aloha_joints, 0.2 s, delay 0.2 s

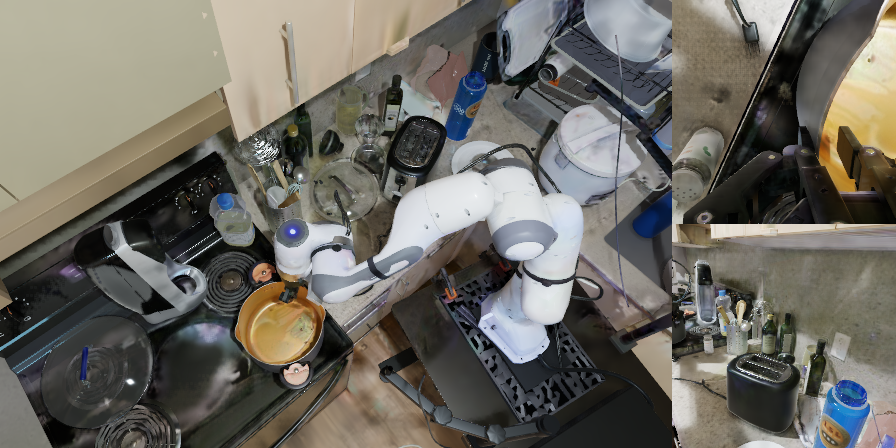R joints 42 19 20 -108 -7 129 27, 303 558 117, -1 5 -100, -60 80 4, 24. Camera -120 665 1344, 40 -22 -89, -47 -88 1
[0.733, 0.334, 0.357, -1.886, -0.120, 2.245, 0.479, 0.28]

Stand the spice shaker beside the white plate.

[0.729, 0.340, 0.357, -1.906, -0.135, 2.238, 0.494, 0.41]
